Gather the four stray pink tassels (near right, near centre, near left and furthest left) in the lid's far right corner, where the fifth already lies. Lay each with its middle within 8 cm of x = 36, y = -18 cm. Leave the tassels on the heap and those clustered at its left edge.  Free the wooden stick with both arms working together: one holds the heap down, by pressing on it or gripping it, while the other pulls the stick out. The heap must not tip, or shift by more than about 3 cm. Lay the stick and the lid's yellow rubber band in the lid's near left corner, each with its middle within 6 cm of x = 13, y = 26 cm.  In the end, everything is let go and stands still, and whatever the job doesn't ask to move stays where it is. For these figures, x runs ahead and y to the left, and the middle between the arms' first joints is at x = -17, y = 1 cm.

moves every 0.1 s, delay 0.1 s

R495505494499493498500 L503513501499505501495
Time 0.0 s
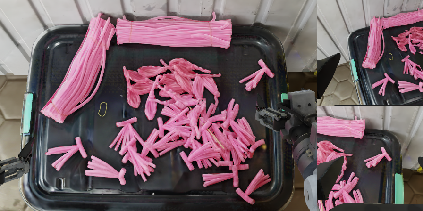C573 R562740336491558581599500512099e579692183 L429708307523557579596501471099e424664157

R490510487497486496500 L506525502498510502495
R491513485496484495491e546487502 L507534503496512503491
R491512486497485496491e544487504 L507537503496512503493
R493510489498489497494 L506530502497510502495e470495518
R492511487497489497494 L505531501496510502492e470495521
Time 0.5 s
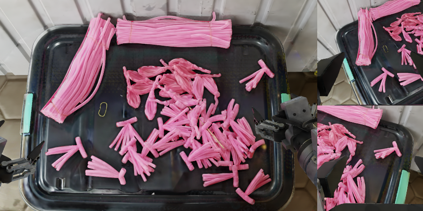C573 R557745330477562575594495533091e594688185 L434721309534561572589504454089e412664164

R490511486497486496495 L507534502496512503493
R493509489498488496500 L505530502497510502500
R493509490498489497494 L505531502497510502493
R491510488497487496495 L506535502496512503494
R494509490498488496500 L504530502496509503500
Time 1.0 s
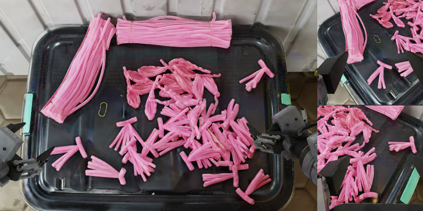C573 R552750324465567565584492553083e605684188 L438737310545566560578505437079e399664175

R493509490498488497495 L504530502497509503492
R491511488497487496495 L508533502497512502493
R493509490498489496500 L504529502497510502495
R493508490498488497494e520491516 L503530503497510503493
R492510488497486497495e522491519 L506534503496512503494
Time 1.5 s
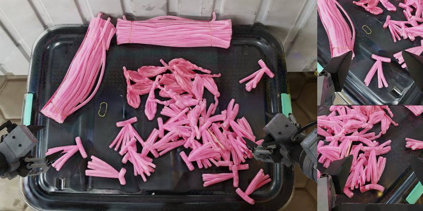C573 R548754317456572554570490571076e615680195 L442752311552571547564504423069e392667189

R494509490498489497500 L504529503497510503495
R493510490498489496495 L504530503497510503492
R491511487497486496495 L507534502496512503493
R493508491498488497500 L504529503497510502500
R493510489498487496494 L503525503497508502495
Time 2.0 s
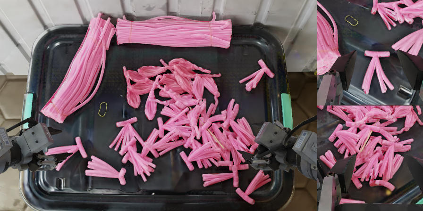C573 R543759311450577540552489585069e622677204 L446768312556576532547502412058e389673204

R490513485497484495495 L504526502497508502500
R489513484496482495492 L503516502499505501500
R489513484496482495495 L499507500
R490514485497482495492 L499502499
R490514484497482495494
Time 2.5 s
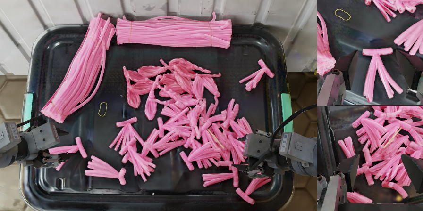C573 R538765302448583520523491597059e626677215 L448775312557578525539501408054e391677211

R495508491498490497500
R495506493498492498494
R494508490498489497495
R492508491498490498500
R495505494499493499500
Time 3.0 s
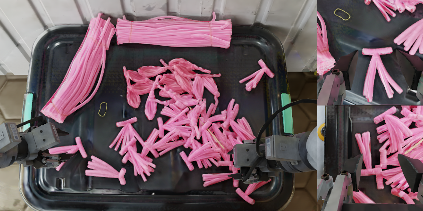C573 R535770295450586506502495600050e625678223 L448776312557578524538501408054e391677211

R497505496499494498500
R497504496499495498500
R496503496499496499500
R497504495499495499500
R497504496499495499500
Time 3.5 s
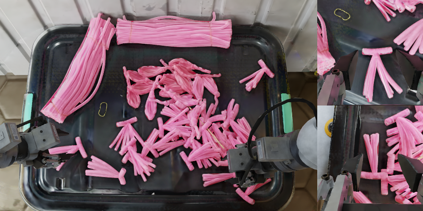C573 R533772293452588499492497600050e624680227 L448776312557578524538501408054e391677211

R497504497499496499500
R498503498500497499500
R499501499
hold
hold
